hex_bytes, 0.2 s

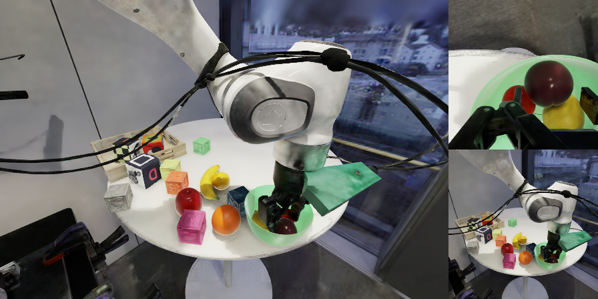R 128 342 282, -1 100 0, -88 -1 -48, 65. Camera 399, 0 48 88, 100 1 0

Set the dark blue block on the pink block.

7FD8047DB800800800446
